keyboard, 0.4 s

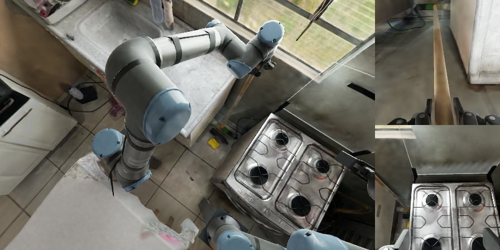R 437 481 25, 30 87 39, 80 -1 -61, 87. L 336 753 512, 25 93 27, -78 3 62, 30. Camera 1821, 0 96 27, 100 0 0

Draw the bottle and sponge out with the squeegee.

L> a6 f1 s14 x29
